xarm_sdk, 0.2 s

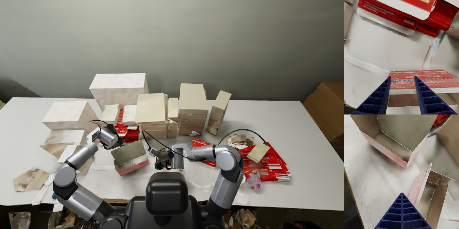R 336 53 205, 27 51 -82, 88 -47 0, 0. L 456 347 200, 29 11 -95, 38 -92 1, 45. Camera -59 -42 1184, 63 -1 -77, -3 -100 0
right.set_servo_cartesian([336.3, 53.4, 205.1, 179.8, -35.2, 61.8])
right.set_gripper_position(0)
left.set_servo_cartesian([456.2, 347.2, 200.5, 179.3, -18.3, 22.8])
left.set_gripper_position(369)

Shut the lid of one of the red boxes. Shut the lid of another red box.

right.set_servo_cartesian([354.6, 26.1, 195.7, 180.2, -33.8, 59.2])
left.set_servo_cartesian([425.1, 336.8, 194.4, 179.7, -16.3, 22.7])
left.set_gripper_position(366)
